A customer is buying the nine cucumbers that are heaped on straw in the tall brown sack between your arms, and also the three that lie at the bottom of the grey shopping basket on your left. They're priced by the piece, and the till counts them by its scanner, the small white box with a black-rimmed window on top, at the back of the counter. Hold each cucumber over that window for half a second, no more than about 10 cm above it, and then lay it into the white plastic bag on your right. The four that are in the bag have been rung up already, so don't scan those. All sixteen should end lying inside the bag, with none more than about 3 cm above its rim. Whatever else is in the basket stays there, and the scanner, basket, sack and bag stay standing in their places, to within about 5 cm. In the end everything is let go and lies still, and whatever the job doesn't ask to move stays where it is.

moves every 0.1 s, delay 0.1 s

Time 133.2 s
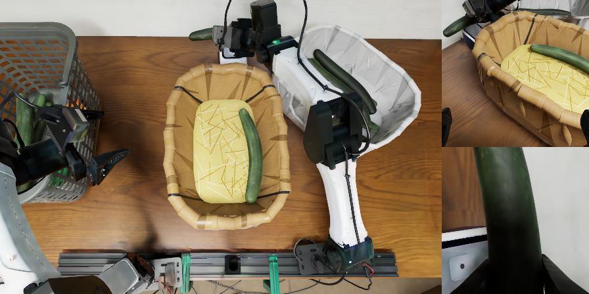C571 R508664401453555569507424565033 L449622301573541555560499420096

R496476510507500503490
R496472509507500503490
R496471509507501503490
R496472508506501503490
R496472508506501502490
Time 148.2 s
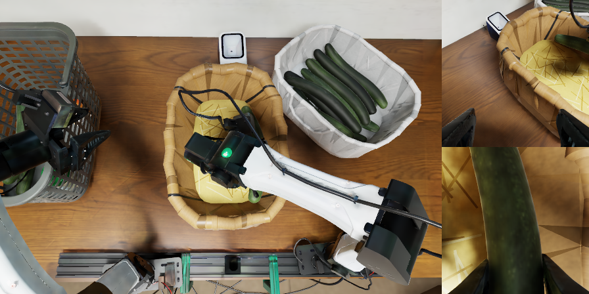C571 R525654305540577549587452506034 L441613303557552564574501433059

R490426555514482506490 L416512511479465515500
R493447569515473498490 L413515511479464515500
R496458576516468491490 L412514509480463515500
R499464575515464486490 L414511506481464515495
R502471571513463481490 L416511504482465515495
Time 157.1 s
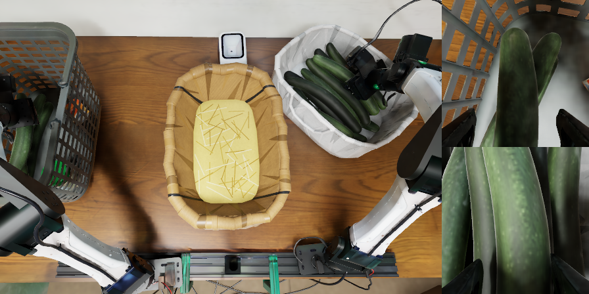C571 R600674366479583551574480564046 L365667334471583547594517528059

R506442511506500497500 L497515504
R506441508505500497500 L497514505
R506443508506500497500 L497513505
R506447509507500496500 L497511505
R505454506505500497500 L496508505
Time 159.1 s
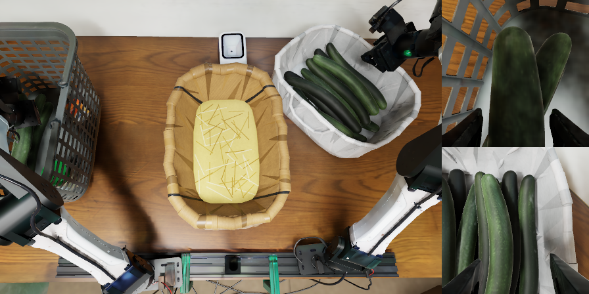C571 R600644369477582552573479565046 L363673336471584546594517528039

R504494501
R504497500 L500501498
R503498500
R502498500
hold
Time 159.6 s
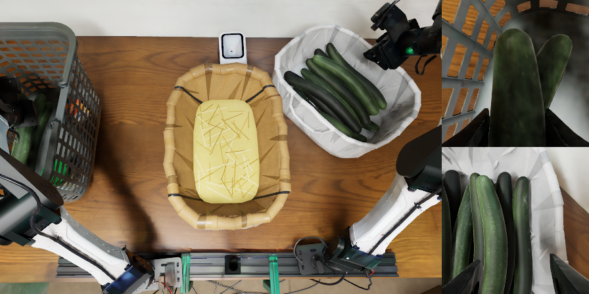C571 R601642369480582554573476564046 L363673336471584546594517528038

L501501500499500500462
L501501500500500500462
L500501500500500500469
L500501499500500500469
L500501500500500500469
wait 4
R497500498499500502500 L500492500
R494499497498500502500 L500483500
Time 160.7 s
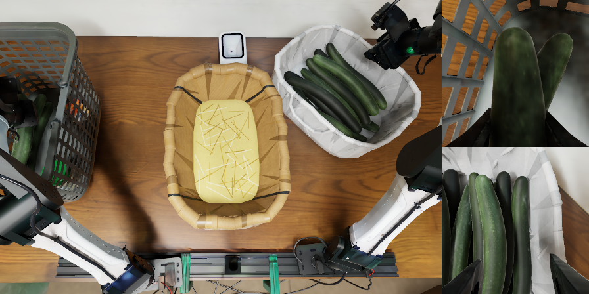C571 R601643369480582553573477564046 L363673336471584546594517528033

R488496495497500504500 L502459500500501502490
R483493495497501506500 L502436502502501505490
R475491493496501508500 L505414503504502510490
R466488491495501511500 L511398502505504514490
R457484489495501513500 L516386500506505518490
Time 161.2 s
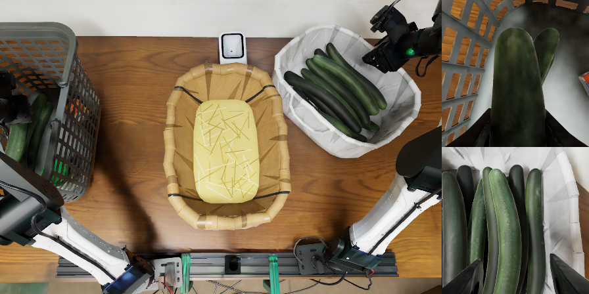C571 R597643364476586546575487564046 L367662334475589539595515527033

R453480488495502514500 L515377499507506521490
R452476486494503515505 L519380496507505520490
R451470485495503515505 L522387493506504519490
R452467485496503515500 L539406492505501514490
R452467483496503516500 L553421493505498509490
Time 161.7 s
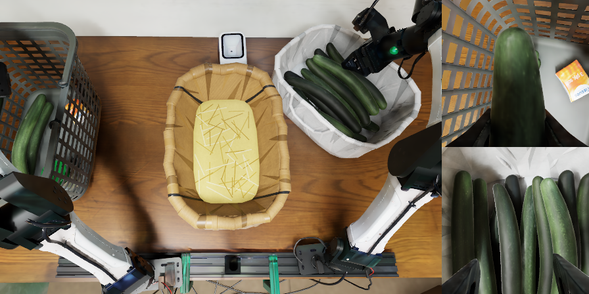C571 R582642359464587534577507563050 L376629334466584543594528521033

R451465483496503516500 L568446494505494502490
R451464482497503516500 L573459495508490497490
R450464481496503516500 L575472494509486491490
R450465479495503516505 L576478491509484487490
R450467478494504517506 L576486492510483479490
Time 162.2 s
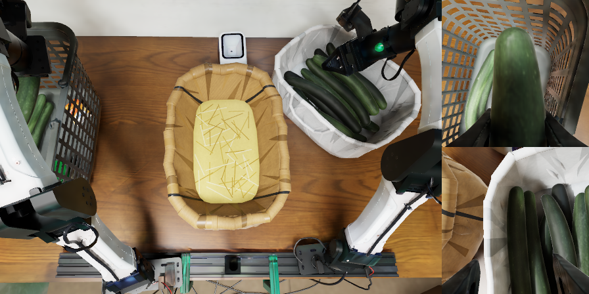C571 R566636352451584526577527558052 L406617337469585542594523524033

R451468479494504517500 L575492495512483474490
R451470475492504517500 L572496497514484467490
R450473474490503517500 L571496499516486463490
R450475473489503518500 L568496499517488460490
R451476473489503518500 L567496498516489458490
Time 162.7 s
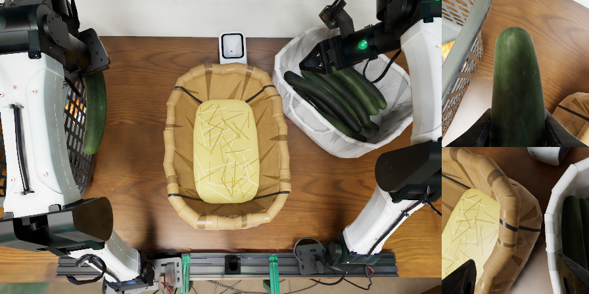C571 R548629345438576518572547551056 L437621341493585552589482541033

R452476473489503518500 L566497497515491457490
R452475474490503518500 L566498497514492456490
R452477474490503517505 L566499495513493455490
R453479473490503517505 L566499494512494455490
R457483474490503516500 L566499493511495455490
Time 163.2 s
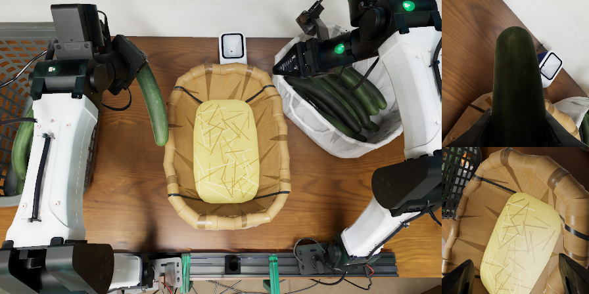C571 R532625339427567512565563543060 L458625346522567570567437540033

R462485474489503515500 L565499492510495455490
R467487476489502514500 L563501491508496456490
R471488477490501512500 L560502492506496457490
R476489479492501510500 L550502492504496463490
R480490481494501509500 L540503494502496468490
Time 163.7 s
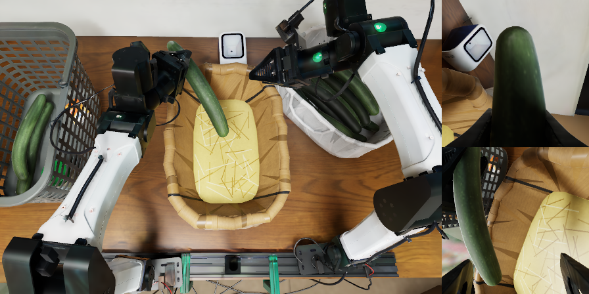C571 R519625333418557509556576533061 L487627349548528584518404521033

R485489483495500507500 L524506497499495477490
R488489485496499506500 L513511499496495484490
R491489487498499505500 L504507498497496491490
R493490489500499504500 L500499498499497494490
R494490489501498504500 L499497497500498497490
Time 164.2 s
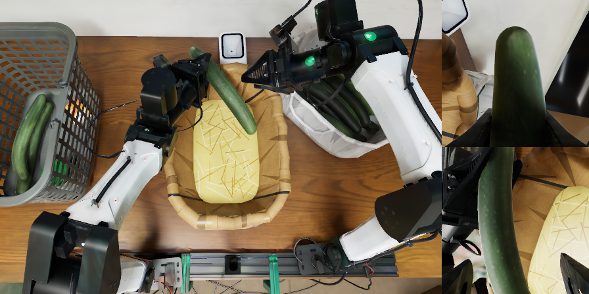C571 R516625332416554507554580528061 L494630349549519585499402522033

R495489489501498504500 L499497497
R495489489501498503500 L500497497
R495489489502498503500 L500497497
R496490491502498503500 L500497497
R497494494 L500496497
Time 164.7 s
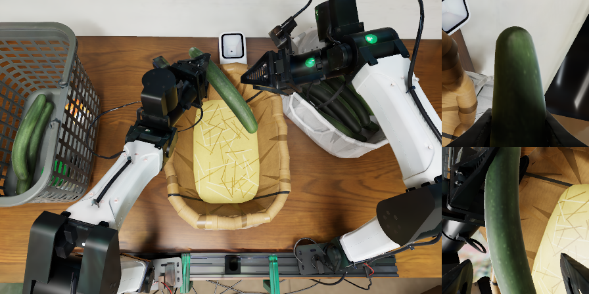C571 R515622330415552507552580529061 L494631349548519586497403523033

R499499498 L500495497
R499502500 L500494498
L500493498
L499493498
L499493498
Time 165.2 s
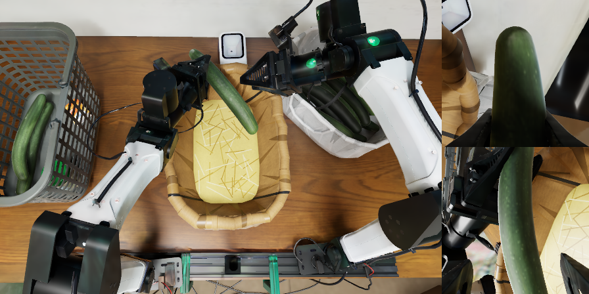C571 R514622329414551507550581530061 L494631349548519586497403523033

L500494499
L500496500
hold
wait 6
R493502503499499499500
R486503505499497499500
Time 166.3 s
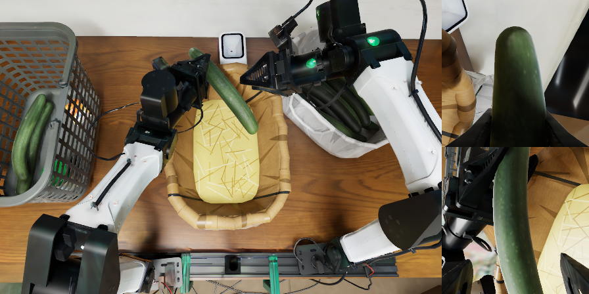C571 R514622329414551506550581530061 L494630349548518586497403522033

R476507508500496499500
R473509510500496499500
R479507510
R483507509
R486507509
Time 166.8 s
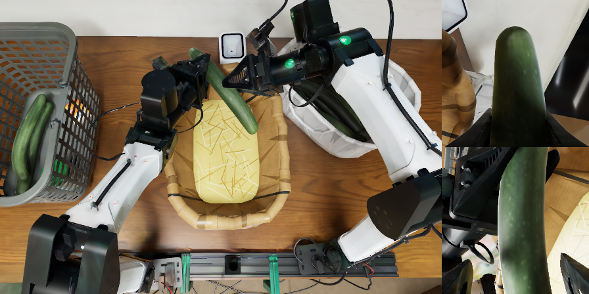C571 R504625329414550500548581533061 L494630349548518586497403522033

R487509507
R490513506498502498500
R491514504497501498500
R491514502496501498500
R491514503497501498500
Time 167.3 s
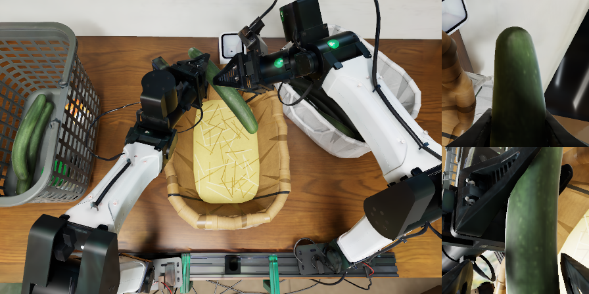C571 R500625331413550502548581535061 L494630349548518586497402522033

R494513503497501498500
R494513503497501498500
R493513503497501499500
R494513503497501499500
R497512502497501498500
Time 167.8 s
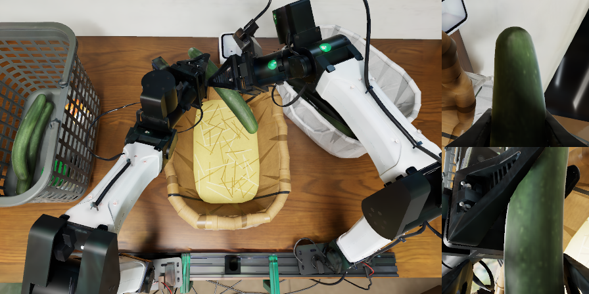C571 R497626331413550502547581535061 L494630349548518586497402522033

R499510503497501498500
R499509504498501498500
R500509504498501498500
R500509504498501498500
R500508504
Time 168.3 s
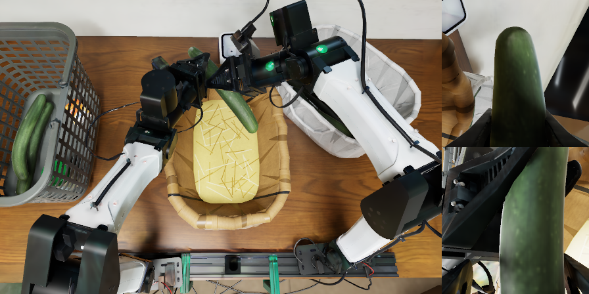C571 R497628331413550501548581534061 L494629349548517586497402522033

R501504503499501499478
R501501502500501499478
R501499501500500499490
hold
R500497501
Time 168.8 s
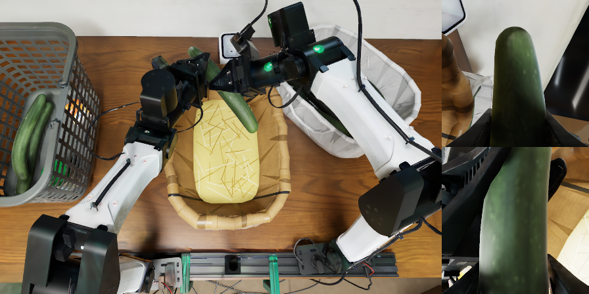C571 R497630331415552501550581531040 L494629349548517586496402521033

R499495501
R500496501
R500497500
R500498500501500501461
R500498500501500501461
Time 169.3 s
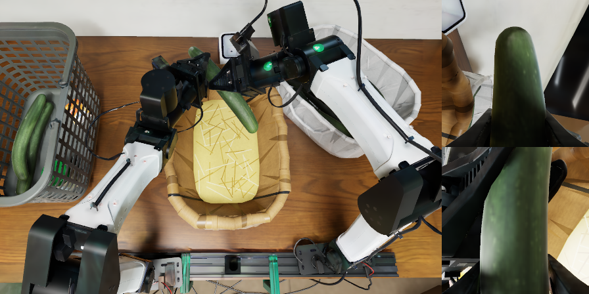C571 R497630331415552501549581532037 L494629349548517586496402522033

R500498500499501501467
R500498500499501501467
R500498500499501501467
hold
hold
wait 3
